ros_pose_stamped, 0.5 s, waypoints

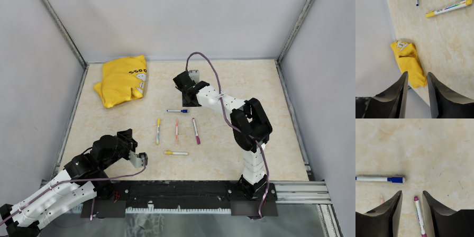R 392 -69 93, 61 -3 -80, -3 -100 2, 31. L 195 187 153, 70 -50 -50, -48 18 -86, 27. Camera -186 -51 941, 50 5 -86, 1 -100 -5
right_pose: {position: {x: 0.3917, y: -0.0688, z: 0.0934}, orientation: {x: 0.947, y: -0.009, z: 0.320, w: 0.012}}
right_gripper: {position: 0.0313}
left_pose: {position: {x: 0.1947, y: 0.1867, z: 0.1531}, orientation: {x: -0.449, y: 0.742, z: -0.456, w: 0.199}}
left_gripper: {position: 0.0271}

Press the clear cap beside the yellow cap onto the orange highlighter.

right_pose: {position: {x: 0.4282, y: -0.1379, z: 0.1424}, orientation: {x: 0.949, y: -0.002, z: 0.316, w: 0.008}}
right_gripper: {position: 0.0323}
left_pose: {position: {x: 0.1946, y: 0.1865, z: 0.1531}, orientation: {x: -0.449, y: 0.742, z: -0.456, w: 0.199}}
left_gripper: {position: 0.0281}
